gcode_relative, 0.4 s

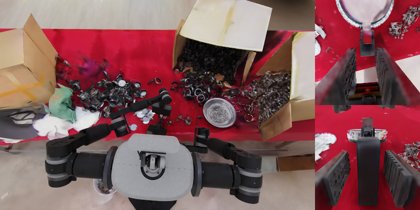R 417 -20 38, 87 -19 -46, -23 -97 -2, 36. L 445 -25 87, -23 0 -97, -23 -97 6, 22. Camera -92 -10 1299, 47 1 -88, 7 -100 2

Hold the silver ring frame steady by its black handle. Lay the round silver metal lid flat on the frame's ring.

T1 G91 G1 X-5.5 Y2.4 Z7.4 A0.0 B0.2 C-0.1 S36.4
T2 G91 G1 X1.0 Y0.8 Z14.4
